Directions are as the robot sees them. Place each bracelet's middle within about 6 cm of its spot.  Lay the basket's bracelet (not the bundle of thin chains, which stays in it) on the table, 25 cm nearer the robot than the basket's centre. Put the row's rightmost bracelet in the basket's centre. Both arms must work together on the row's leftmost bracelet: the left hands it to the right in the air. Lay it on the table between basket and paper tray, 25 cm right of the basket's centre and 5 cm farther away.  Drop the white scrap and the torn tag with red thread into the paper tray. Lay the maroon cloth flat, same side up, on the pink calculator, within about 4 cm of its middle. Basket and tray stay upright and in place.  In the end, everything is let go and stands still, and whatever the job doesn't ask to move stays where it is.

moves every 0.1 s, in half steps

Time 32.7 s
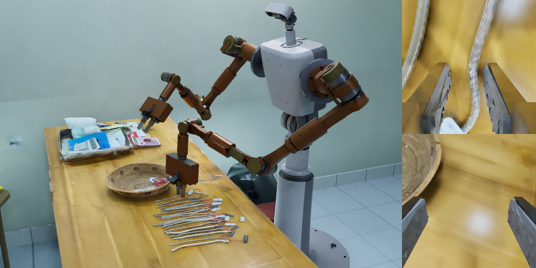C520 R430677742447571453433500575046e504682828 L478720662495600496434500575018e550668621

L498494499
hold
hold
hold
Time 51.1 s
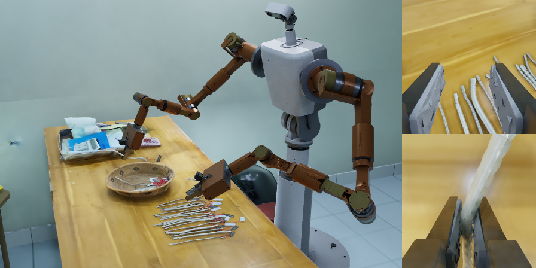C520 R406713737461590480461504592005e487676812 L486682587418557505506499600025e613660535

R455534484508502501496 L508512477e516498497
R460530488508502501496 L502502494
R478514490504500499526
R494504498502500501526
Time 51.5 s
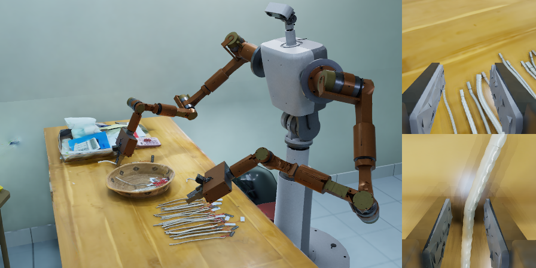C520 R400718735461591484462500593018e484674806 L487683585418557505506499600025e615660535

R498500499500500500513
hold
hold
hold
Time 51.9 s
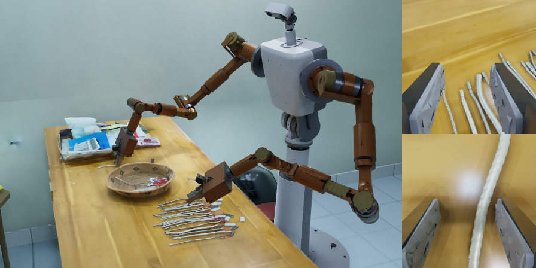C520 R400718735460591484462499592031e484674806 L487683585418557505506499600025e615660535

hold
R500472500
R500442500
R498406499
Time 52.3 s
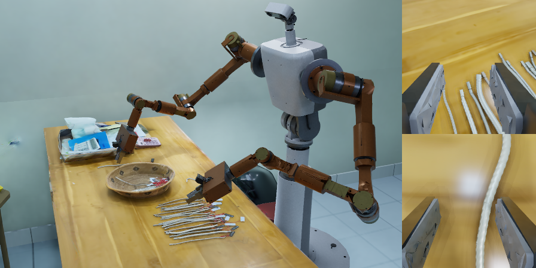C520 R401710734462591484461500592031e482672805 L487683585418557505506499600025e615660535

R500380500
R496396499
R498424499
R500462500e493494483
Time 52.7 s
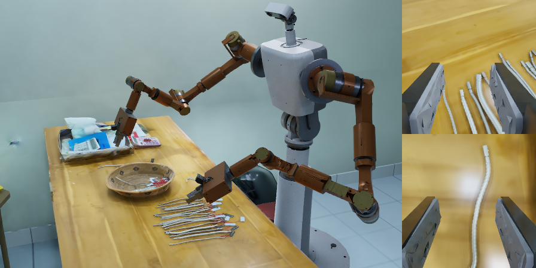C520 R400691734461591484461499592031e476667802 L487683585418557505506499600025e615660535

R498490499e505502487
hold
hold
hold
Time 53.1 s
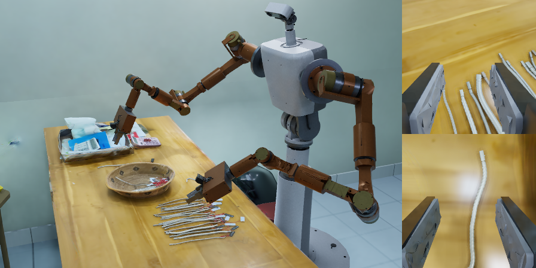C520 R399690734460590484462500593031e476667801 L487683585418557505506499600025e615660535

hold
hold
hold
hold
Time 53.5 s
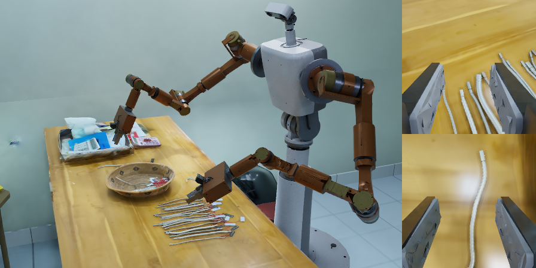C520 R399690734460590484462500592031e476667801 L487683585418557505506499600025e615660535

hold
hold
hold
hold
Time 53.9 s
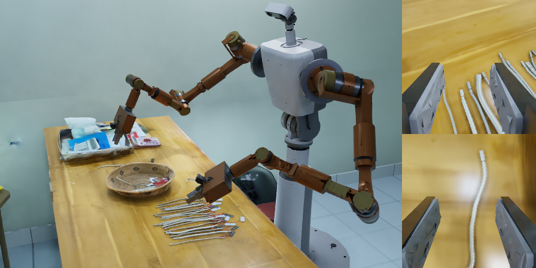C520 R399690734460590484462500592031e476667801 L487683585418557505506499600025e615660535

hold
hold
hold
hold
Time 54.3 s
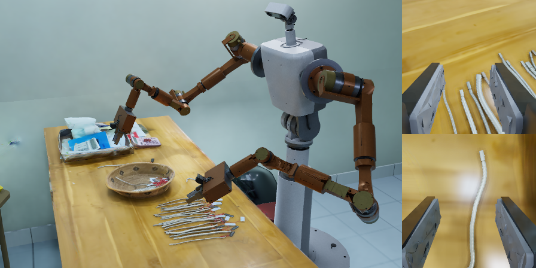C520 R399690734460590484462500592031e476667801 L487683585418557505506499600025e615660535

done
